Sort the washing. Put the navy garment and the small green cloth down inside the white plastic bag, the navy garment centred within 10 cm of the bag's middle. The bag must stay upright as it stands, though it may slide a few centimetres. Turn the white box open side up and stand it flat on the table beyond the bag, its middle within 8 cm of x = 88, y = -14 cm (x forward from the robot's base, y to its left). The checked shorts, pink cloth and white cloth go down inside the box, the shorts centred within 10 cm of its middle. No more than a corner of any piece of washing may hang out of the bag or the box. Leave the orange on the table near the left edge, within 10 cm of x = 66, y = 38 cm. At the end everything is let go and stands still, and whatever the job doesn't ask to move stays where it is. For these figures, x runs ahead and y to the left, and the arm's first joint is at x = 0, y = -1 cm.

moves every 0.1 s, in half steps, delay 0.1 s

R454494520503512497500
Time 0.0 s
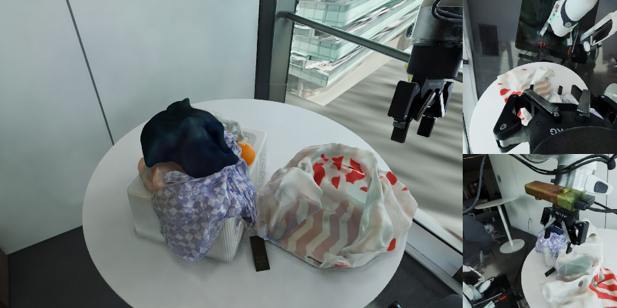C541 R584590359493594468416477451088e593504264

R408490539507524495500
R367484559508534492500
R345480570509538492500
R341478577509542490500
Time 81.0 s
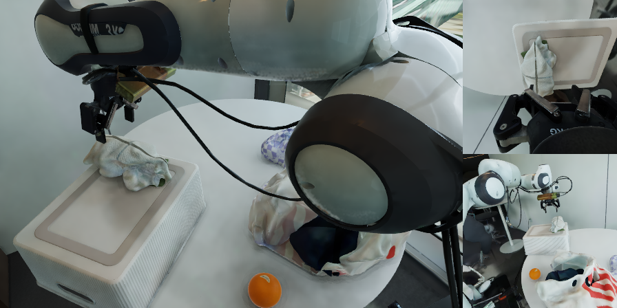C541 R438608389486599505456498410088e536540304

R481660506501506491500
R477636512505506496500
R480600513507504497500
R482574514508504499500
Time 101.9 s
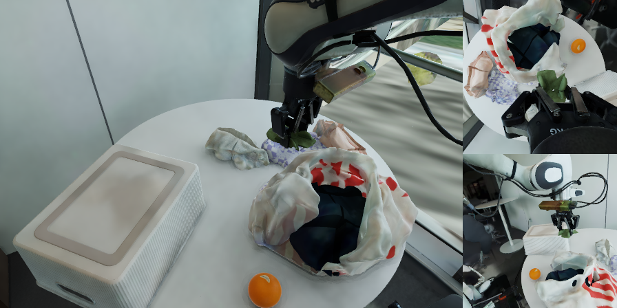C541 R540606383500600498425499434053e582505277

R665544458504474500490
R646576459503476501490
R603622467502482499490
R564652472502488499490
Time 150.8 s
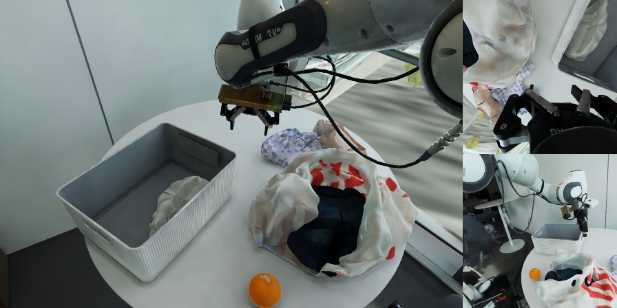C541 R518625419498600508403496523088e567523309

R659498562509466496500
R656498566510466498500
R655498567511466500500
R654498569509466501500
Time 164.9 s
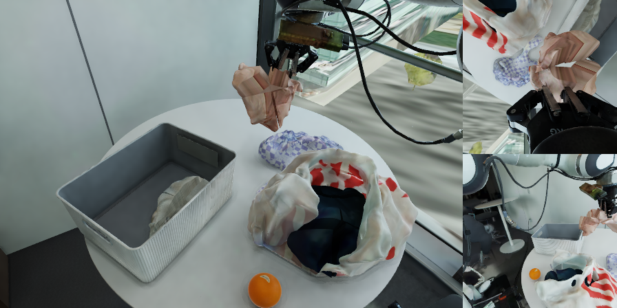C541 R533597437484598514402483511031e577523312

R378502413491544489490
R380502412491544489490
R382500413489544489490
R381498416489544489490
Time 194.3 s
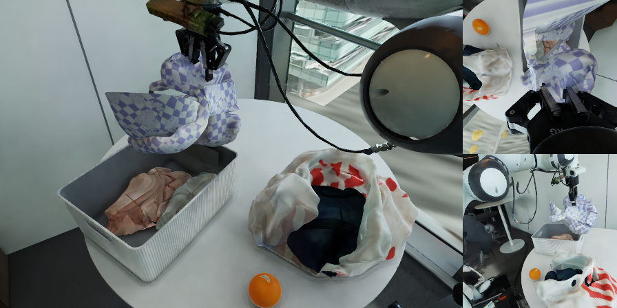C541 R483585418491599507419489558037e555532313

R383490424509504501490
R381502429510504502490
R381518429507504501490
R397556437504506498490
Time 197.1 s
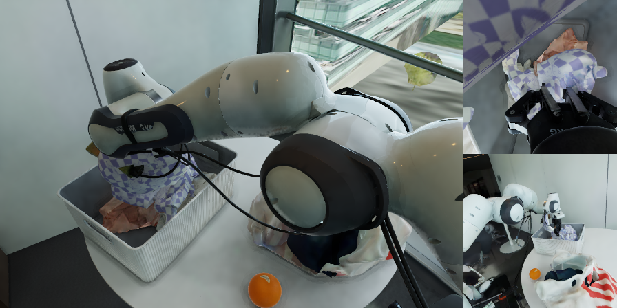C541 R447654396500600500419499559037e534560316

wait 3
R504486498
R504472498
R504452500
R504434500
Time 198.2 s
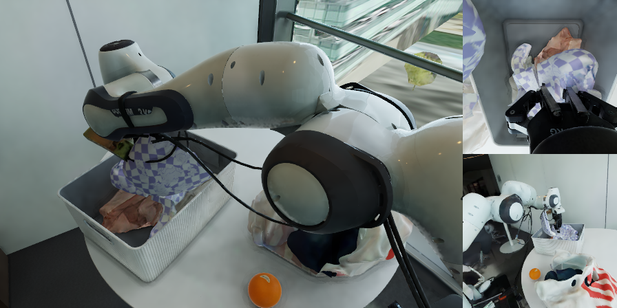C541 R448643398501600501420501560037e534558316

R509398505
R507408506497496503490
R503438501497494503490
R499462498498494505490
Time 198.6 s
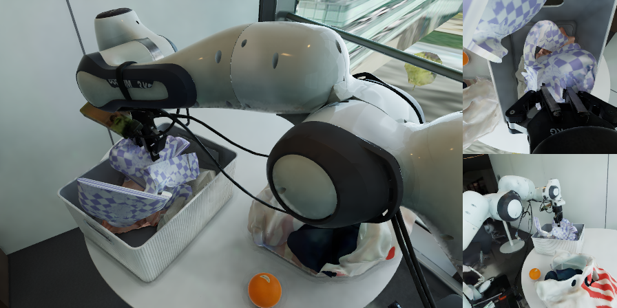C541 R450630400502600501421501561037e535555315

R495478493498494505490
R494486492497494503490
R493486490497494503490
R494486492498494505490
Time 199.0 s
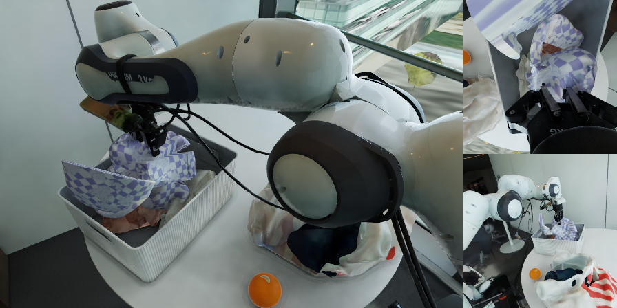C541 R451628401502600501421501561037e536555316

R494486492498494505490
R494488492498496505490
R494492492
R497498493
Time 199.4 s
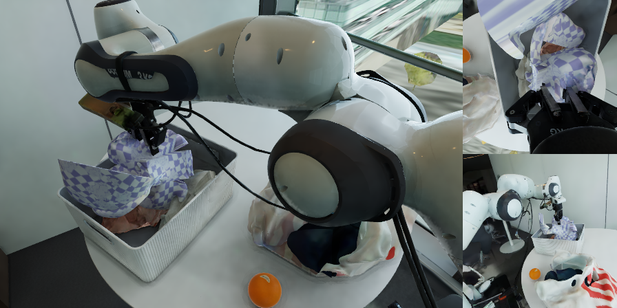C541 R450626401501600501419500559037e536555315

R499502494
R501504497
hold
hold
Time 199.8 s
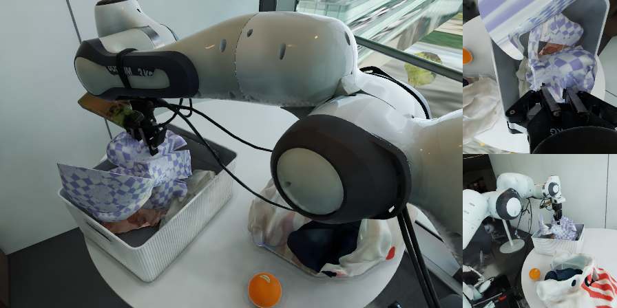C541 R450626400500600500419500558037e536553315

hold
hold
hold
hold
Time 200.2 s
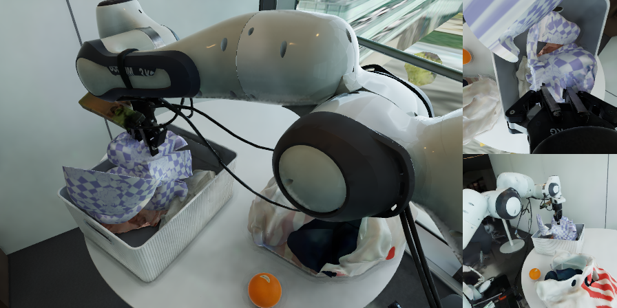C541 R450626400500600500419500558037e537552315

R511512485
R526526469
R527544460
R524558455
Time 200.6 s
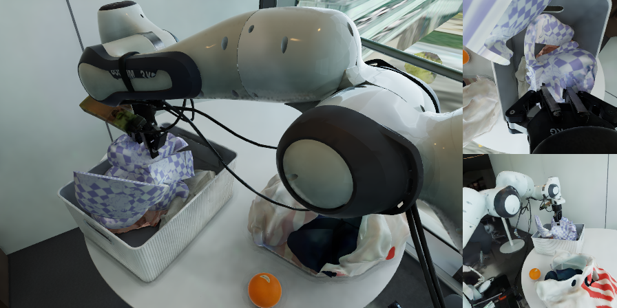C541 R451628399499600501419499558037e538550314

R503562466
R483566481
R465566495
R451570508
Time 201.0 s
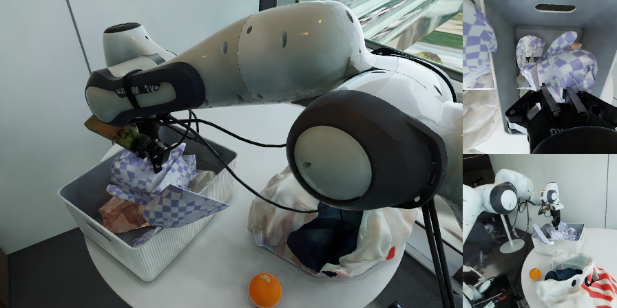C541 R452637394499600499418500557037e539547313

R444572515
R438572522
R442566527505504502490
R448562526508506503490
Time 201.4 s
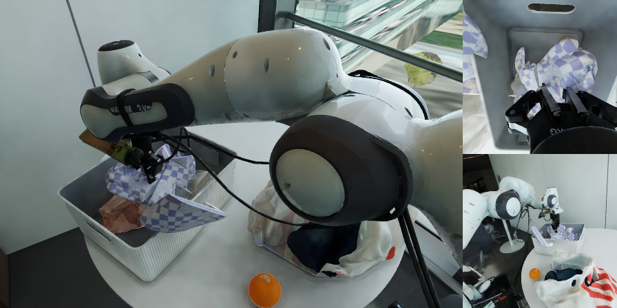C541 R446645393498600499418499557037e535554315

R465546524507506501490
R478532520506506499490
R486520519506504498490
R490514517506504498490
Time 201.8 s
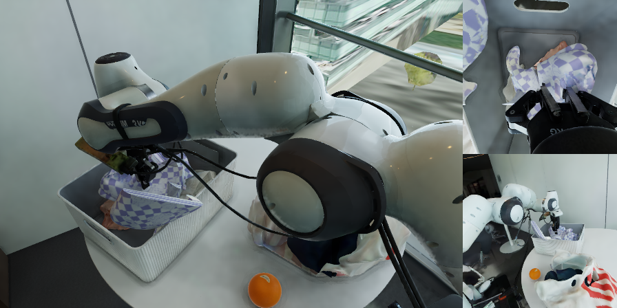C541 R441650394496600500418497557037e533561315

R492512517506504498490
R493514514505504496490
R493512514506504498490
R496504515506502498490
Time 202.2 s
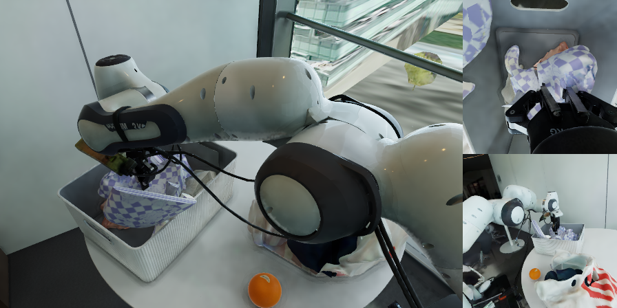C541 R441652395496600500419497558037e532562316

R497492514
R499484513
R501482508
R503488503
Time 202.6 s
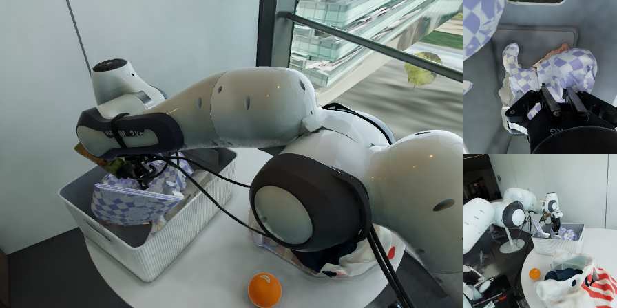C541 R440653396497600502419496558037e531565316

R504494498
R505498496
R502500495
R502500495
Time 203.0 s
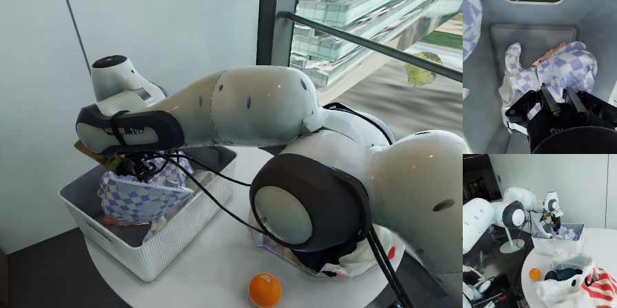C541 R440651397497600503419496559037e531565316

R502500495
R502500495
R502500495
R502500495
R502500495
R503500497
R501498497
R501496497
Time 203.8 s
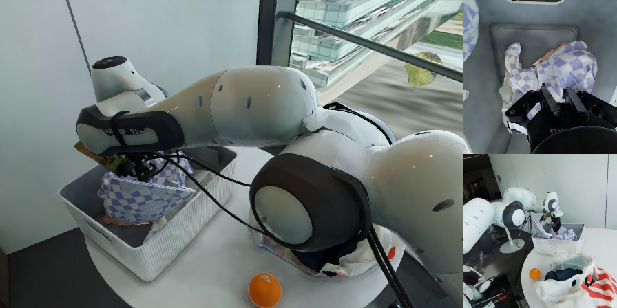C541 R440652397497600502419496559037e531565316

R499496498
hold
hold
hold
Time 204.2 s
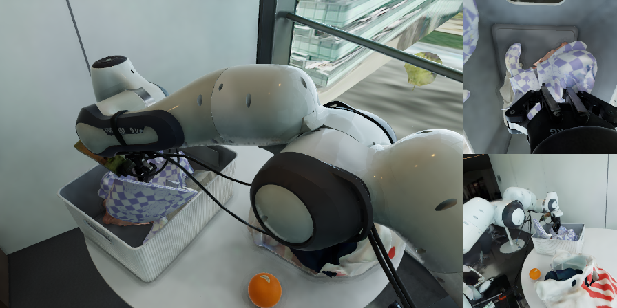C541 R440651396497600502419497558037e531564315

hold
hold
R498500501500500500540
R498498501500500500540
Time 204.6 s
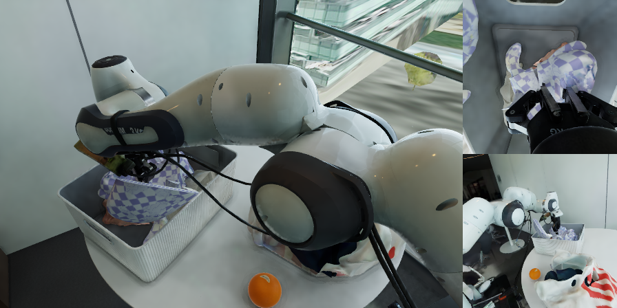C541 R441651396498600502419497558037e531564315

R498496501500500500540
R498498501500500500540
R498498501500500500533
R498498501500500500524
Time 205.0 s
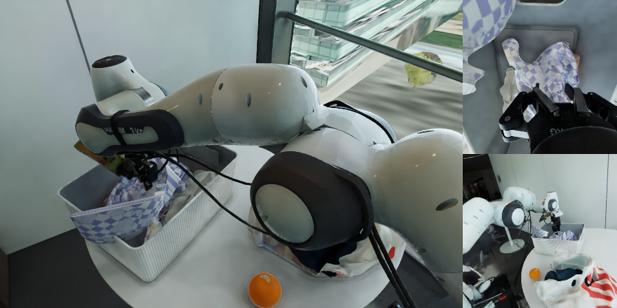C541 R440651396498600502419497558069e531564315

R498498501500500500515
R498498501500500500505
hold
hold
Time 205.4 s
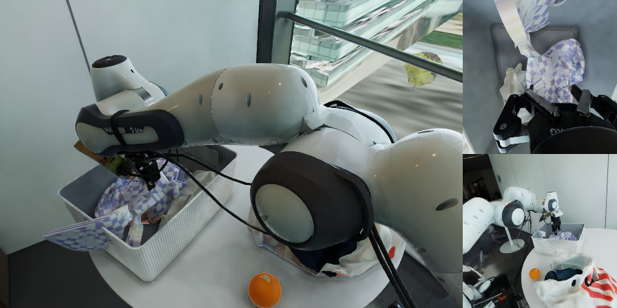C541 R440651396498600502419497558088e531564315

hold
hold
hold
hold
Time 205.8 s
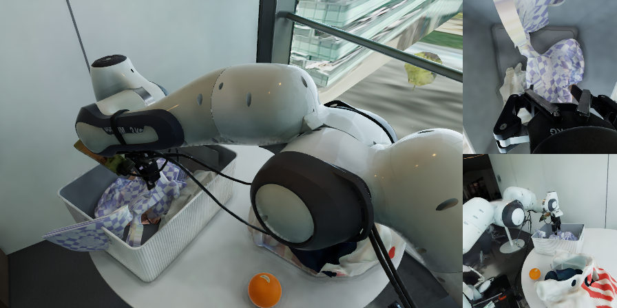C541 R440651396497600502419496558088e531564315

hold
hold
hold
hold
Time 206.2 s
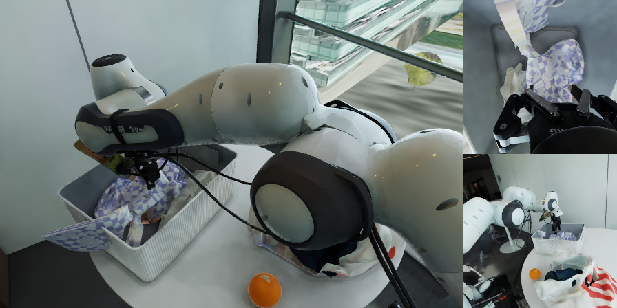C541 R440651396498600502419497558088e531564315

R502450499503500503500
R504398498505500507500
R529358486502500504500
R558338467497500499500
R599366440
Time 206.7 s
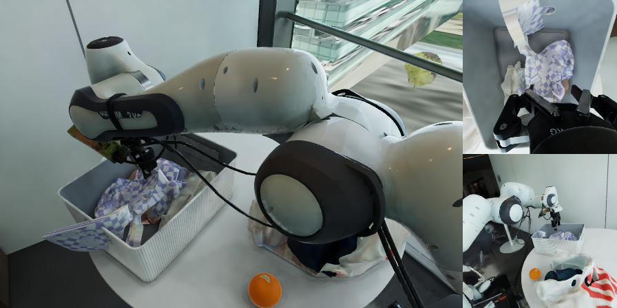C541 R440638397495600505419493558088e533558314

R595416442
R620448425496500500500
R641474412
R661484399499500507500
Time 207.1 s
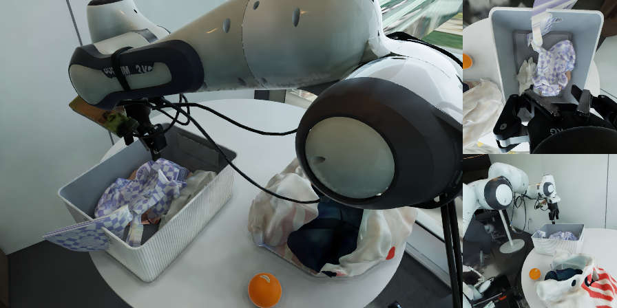C541 R451622393497600504419495559088e542539309

R678484387499500507500
R693484376499500507500
R654498393
R605504420
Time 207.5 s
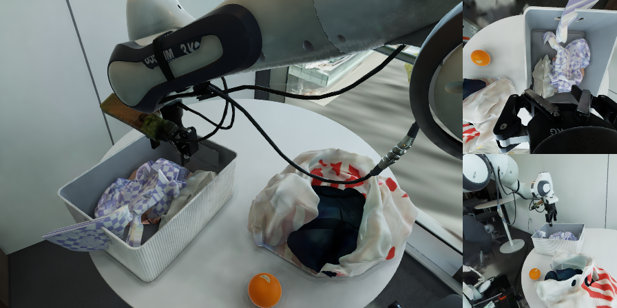C541 R470618382496600504419494558088e555521299

R557506450501500506500
R527508471501500508500
R516512482
R514514487
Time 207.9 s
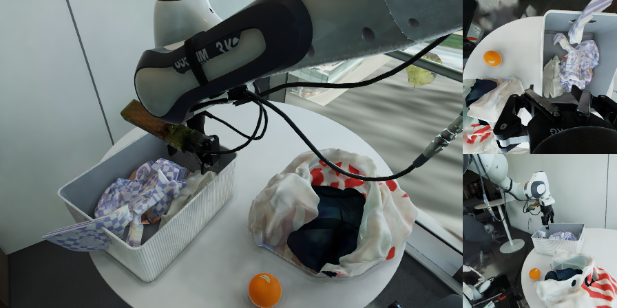C541 R479617376494600505419492558088e563513290

R509514492
R503510497
R498504501
R495500504
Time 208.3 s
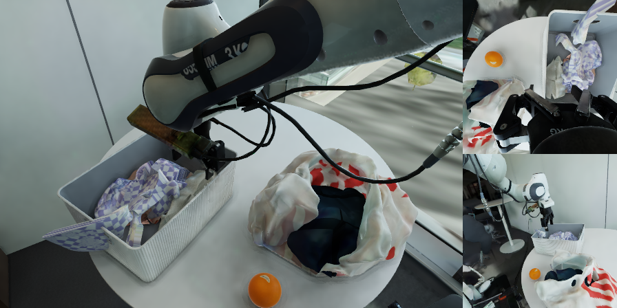C541 R481619374493600505419492558088e564512289

R495500504
R495500504
R495500504
R495500504
R495500504
R495500504
R497500503
R497502503
R499504503
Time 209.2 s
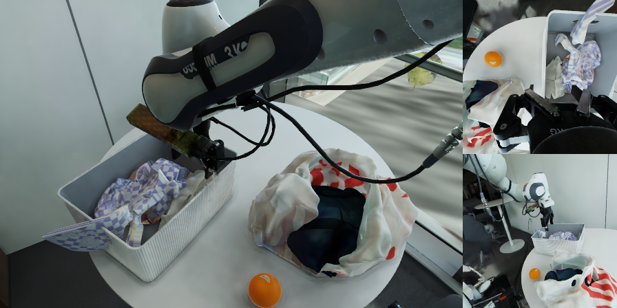C541 R480618374493600505419491558088e564512289

R498504501
hold
hold
hold
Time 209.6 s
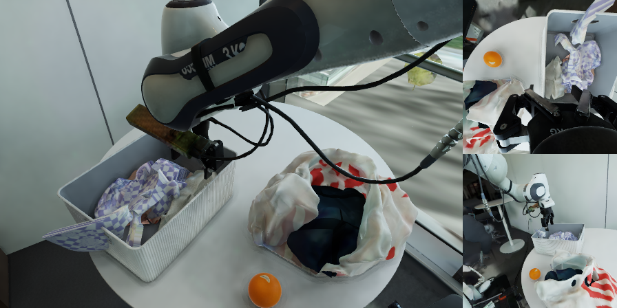C541 R480619375493600505419491558088e563513290

hold
R503498497
R504546500499498498462
R507594506499498498462
R505632507501498497465
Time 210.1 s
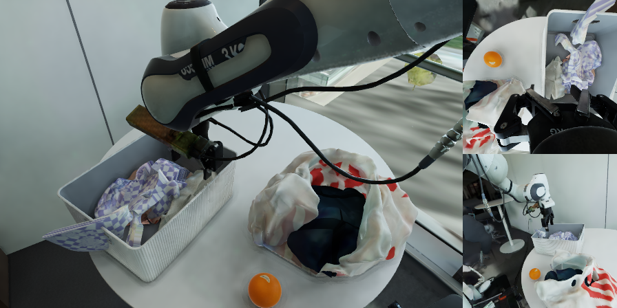C541 R480621374493600504419492558080e563514291

R505654511502498499475
R507634510504498500486
R507606512506500499495
R507558512507500501500
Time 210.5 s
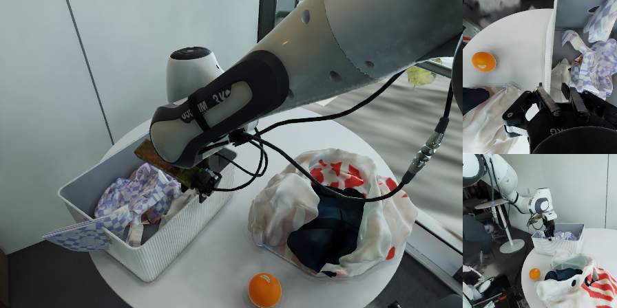C541 R480641374494600501419494558050e558519298

R508524509509500501500
R508502509509500501500
R510496509508500499500
R509496507508500499500
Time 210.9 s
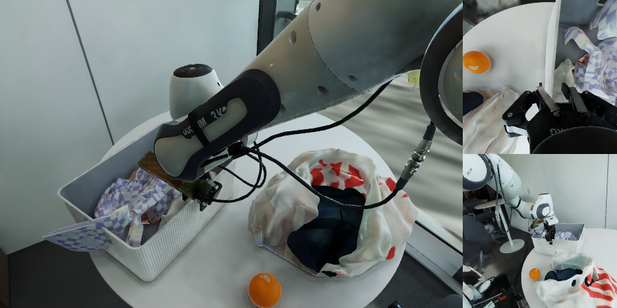C541 R480647374493600501419494558050e556521301

R509496507508500499500
R509496505506500499500
R508498499
R507498495
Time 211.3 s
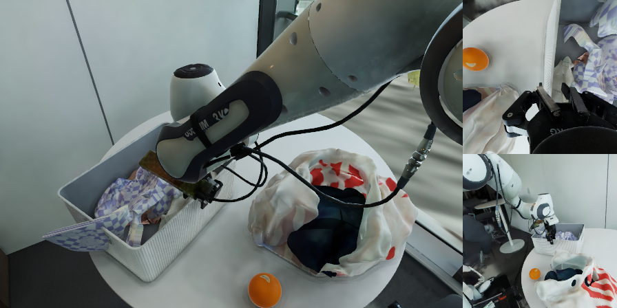C541 R480647376493600503418493557050e557521301

R504496494
R502496495
R500498496
hold
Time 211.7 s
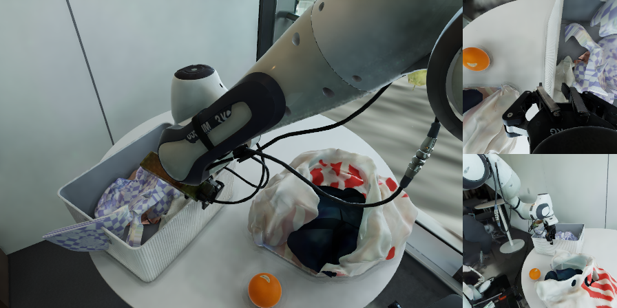C541 R481646375494600504418492557050e557520300

hold
hold
hold
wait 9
R498500501500500500460
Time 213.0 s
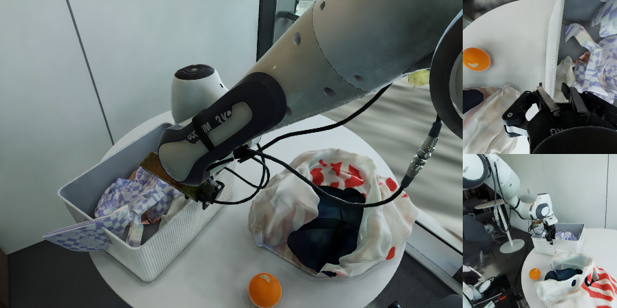C541 R481646375494600504419493558050e557520299

R498498501500500500460
R498500501500500500460
R498500501500500500463
R498500501500500500474
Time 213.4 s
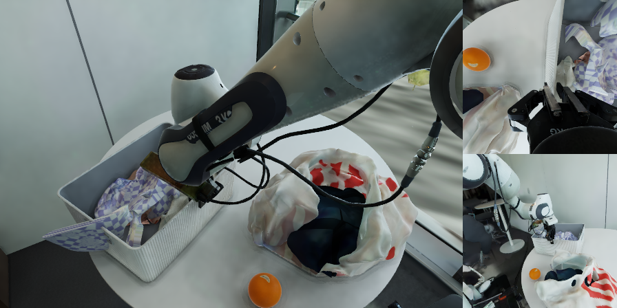C541 R481646375494600504419493558022e557520299

R498500501500500500484
R500500500499500498494
hold
hold
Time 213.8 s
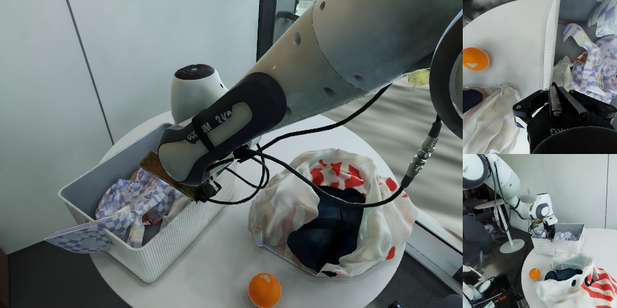C541 R481646375493600505419492557004e557520299

R498482512494502492500
R494466522489502485496
R507460558489506485496
R520460592491512489496
R543472627495518493496
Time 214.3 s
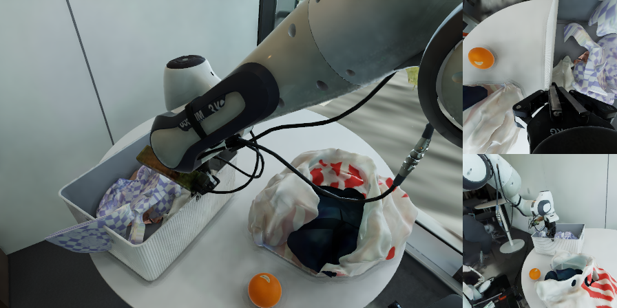C541 R481643378499600500419499558005e556522301

R561482648497520497496
R573488656497522499496
R579490655498522501496
R586492646496524502496
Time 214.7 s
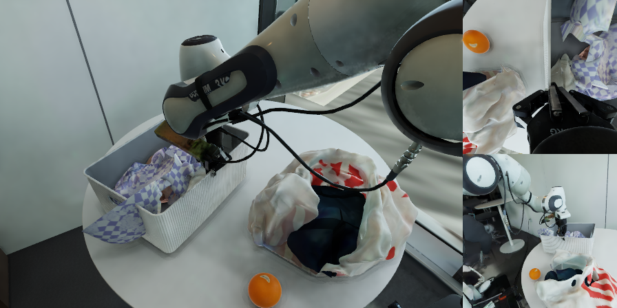C541 R491641396502600500425502566005e556527308

R589492636497524503496
R594494627495524504496
R598494621495522504496
R606494616495522504496
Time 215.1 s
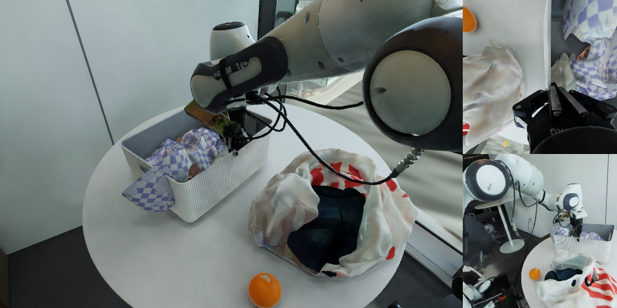C541 R506641415503600500433502575005e559533316

R613494611495524504496
R618496602496524506496
R624496597496524506496
R629496588496524506496
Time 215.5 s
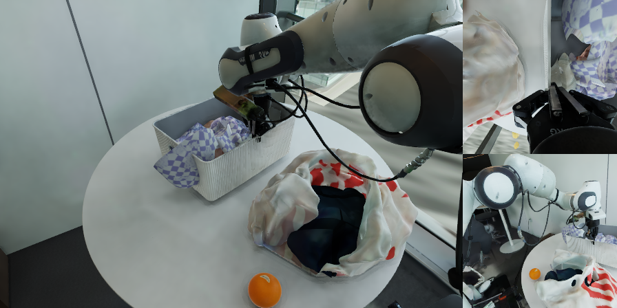C541 R524641431503600500442502582005e563539323

R633496582496522506496
R636496574498522505496
R639498567498522505496
R628498556498518505496
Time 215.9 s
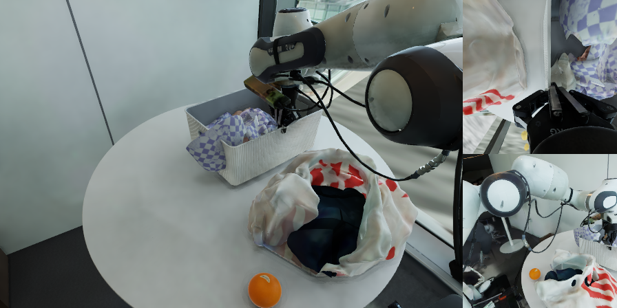C541 R544641442503600500452502588005e569544328

R616498546498516505496
R594498536498512505496
R575498529499510507496
R546504515501506506496
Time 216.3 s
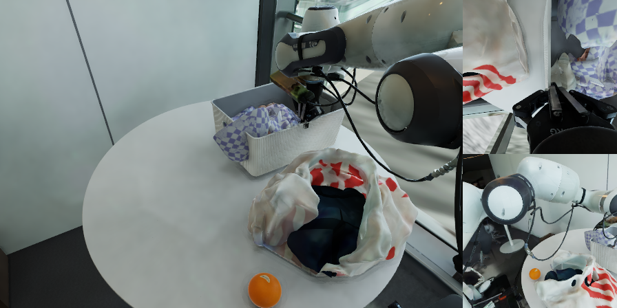C541 R562641448503600500459501591005e575547331

R525508507501504508496
R513514499504502509496
R509520496507502510496
R508518494507502510496
